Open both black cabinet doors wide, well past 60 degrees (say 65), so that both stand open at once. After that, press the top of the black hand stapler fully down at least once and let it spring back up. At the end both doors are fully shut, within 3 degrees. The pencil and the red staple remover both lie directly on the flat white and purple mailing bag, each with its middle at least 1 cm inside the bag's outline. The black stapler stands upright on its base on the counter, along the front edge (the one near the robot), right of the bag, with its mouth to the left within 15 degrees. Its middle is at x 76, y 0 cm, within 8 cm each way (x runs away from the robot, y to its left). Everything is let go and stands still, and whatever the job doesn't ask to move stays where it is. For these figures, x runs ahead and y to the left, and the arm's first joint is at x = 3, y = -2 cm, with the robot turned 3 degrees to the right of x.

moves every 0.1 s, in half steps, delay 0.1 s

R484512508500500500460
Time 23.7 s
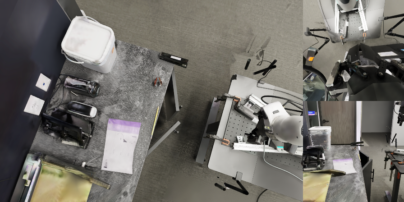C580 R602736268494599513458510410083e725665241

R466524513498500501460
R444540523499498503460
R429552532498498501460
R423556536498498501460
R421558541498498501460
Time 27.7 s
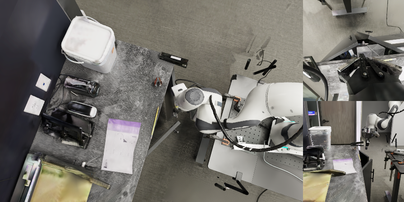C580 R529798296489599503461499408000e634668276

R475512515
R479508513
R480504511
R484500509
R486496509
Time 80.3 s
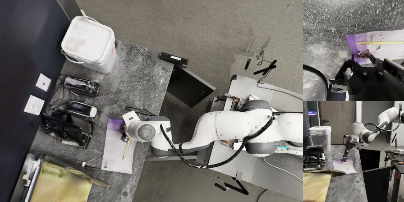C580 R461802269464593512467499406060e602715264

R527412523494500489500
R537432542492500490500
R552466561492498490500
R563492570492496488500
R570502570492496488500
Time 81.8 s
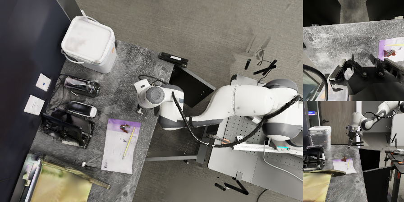C580 R485791305480598509465502406060e612694279

R544492542493496498500
R551494551492496496500
R540494537491496499500
R541492541491496497500
R544492544492496496500
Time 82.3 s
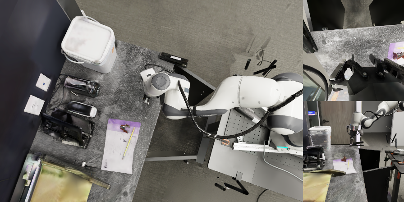C580 R494791317484598508465502406060e616690284

R549492551492496494500
R537492536492498496500
R539492540492498496500
R542492543492496496500
R549492553492496494500
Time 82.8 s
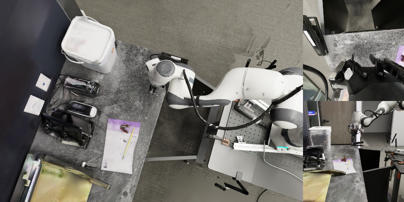C580 R502791327487599507465502406060e619689288

R537492540492496496500
R538490544492498496500
R540492546492498496500
R546492554491496497500
R533492542493496498500
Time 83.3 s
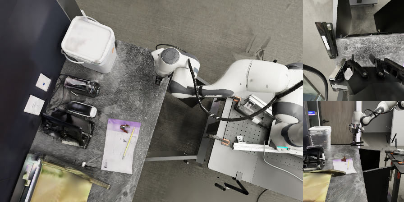C580 R511792339492600505465502407060e622688292

R536492545493498498500
R537492549493498498500
R542492556492498496500
R532490544493496498500
R531490549493496498500
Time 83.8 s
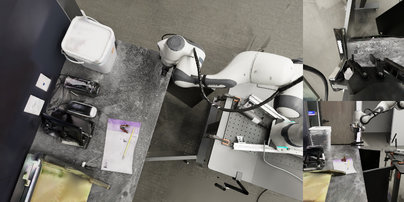C580 R520792351496600504464502407060e625687297

R527490548493496498500
R525490549493498498500
R514490542
R508492535
R501496529496496501500
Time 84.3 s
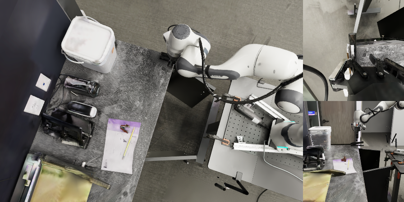C580 R528791360499600502464502407060e627687300

R499498523
R497498522
R494498521494498502500
R491498518
R489500518
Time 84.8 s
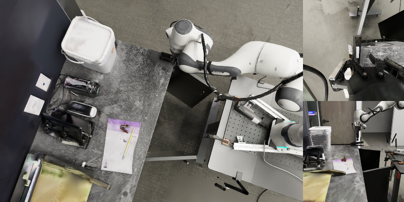C580 R531790363501600502464502407060e628687301

R487502517495498504500
R487504517497496503500
R484504514497496503500
R480504511495496504500
R477504508495498504500
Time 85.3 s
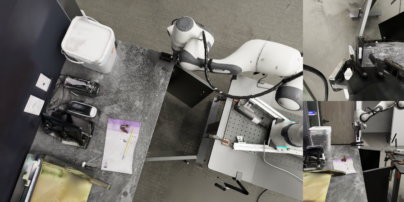C580 R533790365502600501465502407060e628688302

R477504508496498506500
R477504506496498506500
R477504506496498506500
R481504506
R487504504
